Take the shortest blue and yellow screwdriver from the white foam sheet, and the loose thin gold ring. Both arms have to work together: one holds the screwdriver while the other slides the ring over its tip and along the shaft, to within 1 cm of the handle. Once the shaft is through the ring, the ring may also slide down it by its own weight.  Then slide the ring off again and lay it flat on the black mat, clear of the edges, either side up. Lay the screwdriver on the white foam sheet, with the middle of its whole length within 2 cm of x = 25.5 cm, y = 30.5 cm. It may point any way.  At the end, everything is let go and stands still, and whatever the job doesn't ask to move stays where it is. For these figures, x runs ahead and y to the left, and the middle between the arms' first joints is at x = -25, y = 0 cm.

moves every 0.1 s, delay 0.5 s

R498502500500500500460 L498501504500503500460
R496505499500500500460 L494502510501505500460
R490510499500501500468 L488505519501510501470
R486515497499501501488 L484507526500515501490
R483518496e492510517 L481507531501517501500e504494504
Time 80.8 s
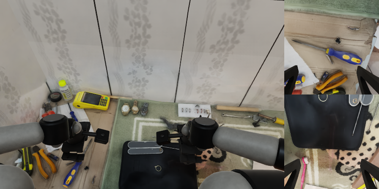C549 R540667322502600502504498600089e591580266 L447666323499600502500502400089e391579270

R483518496e491509517 L482506533502518500500e504497507
R482515498 L483506533502518501500
R481513502501500501500 L484507533501518501500
R483517497 L485510530500518500500
R482518496499501501500 L485511528499518500500
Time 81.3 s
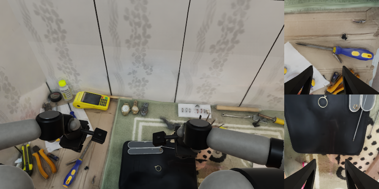C549 R536672321502600501505499600042e590584270 L442670330500600500479500402044e391580271

R481517497 L484511529499518500500
R482518496500501501500 L485510529500518500500
R484517497e489515512 L485511529500518500500
R485516497e489512511 L486511528499519500500
R488512498499500501500 L488512526499517500500
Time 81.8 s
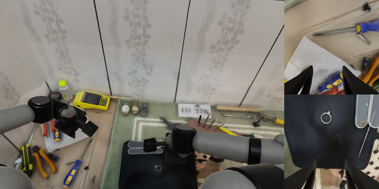C549 R527681319502600500506500600042e586592278 L434675348500600500445500416044e394583277

R490510499 L491512522500514500500
R494509497 L494511515500511499500
R495507499 L496510512500508499500
R496505500 L496509511500506499500
R497505500 L498508509500506499500
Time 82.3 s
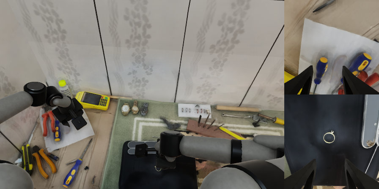C549 R521688319501600500507500600042e582599283 L426679362499600500422499438044e399591286

R497504500 L499507507500505499500
R498504500 L499506506500504499500
R498503501 L498504504
R498502501 L498504503500502499500
R498502501e497498503 L498504503
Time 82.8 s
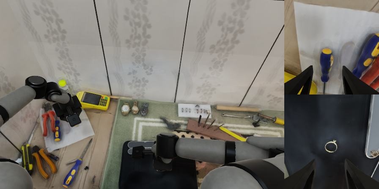C549 R519691318500600499507501600042e581602284 L424684367499600500414499448044e404597292

R499502501e497498503 L498504504500502499500
R498501501 L499504504
R497500501 L499503503501501499500
R498500501 L500502500
hold
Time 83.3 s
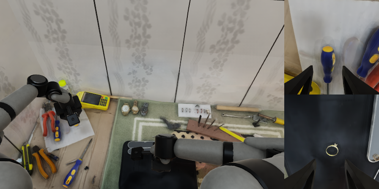C549 R518693318500600500508500600042e580603284 L423686370499600499412499452044e407600295

hold
hold
hold
hold
hold
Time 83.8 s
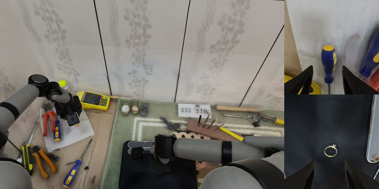C549 R518693318500600500508500600042e579603285 L423687371500600500411500454044e409601296

hold
hold
hold
R500506500502501500500 L499506502
R499512499503501499500 L497512504499500501500
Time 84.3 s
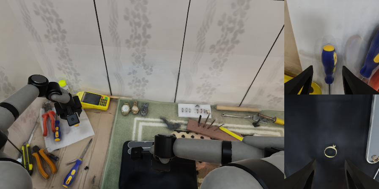C549 R518693318500600500508500600042e579604285 L423687371500600500411500454044e409602297

R500514497 L500516502
R501510499 L506516500
R501507501 L505512501
R500505500 L502507500
R500504500 L502506500
R500503500 L503506500
R500504500 L503507500
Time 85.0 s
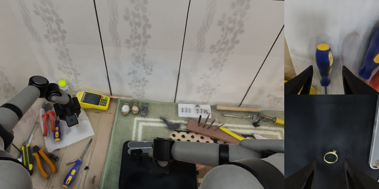C549 R518697318501600502509498600042e579606285 L421691372499600500411499454044e411604298

R500504500 L503507500
R501503500 L502505500
R501503500 L503505500
R501504500 L502505500
R501503500 L503504499
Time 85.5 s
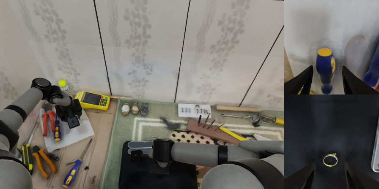C549 R518698318501600502509498600042e578608285 L421694372499600500411499454044e413606299

Re498497502 L503502499
Re498497502 L502501500
hold
L502501500
L502501500
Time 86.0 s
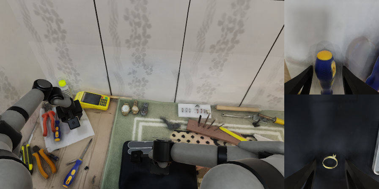C549 R518699318501600502509498600042e578608285 L421696372499600500411499454044e414607299

hold
hold
hold
R500501500 L500500500500499500460
R500500500 L500500500500499500460
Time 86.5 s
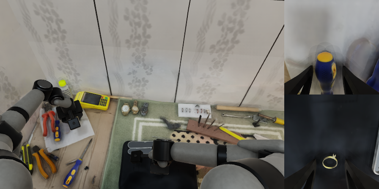C549 R518699318501600503509497600042e578607285 L422696372499600499411499454044e414607299

R500500500501499500474 L500500500500500500470
R500500500501499500474 L499500500501500500473
R501500501501500500486 L499500500500500500473
L499500500500499500473
hold
hold
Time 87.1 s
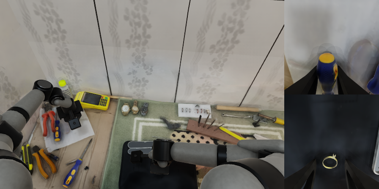C549 R518699318501600503508497600026e578607285 L422696372500600499411500454027e414607299

R500500500500500500506
hold
hold
hold
R500497499 L500495499
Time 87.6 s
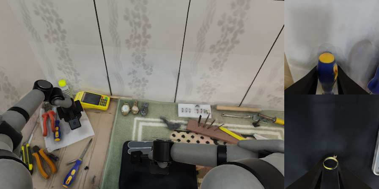C549 R518699318501600503508497600021e578607285 L422696372500600499411500454027e413607299

R500493499 L501490497
R497484502499500501500 L503480496502502501490
R496477505498500502500 L504471497505502502490
R490471511498500504500 L505472498509504504490
R487469515497500506500 L505478496512505506490
R490479510497500505500 L504487496508504504490
R489479509497500505500 L504489497509504504490
R485475510496499507500 L507488499514506506490
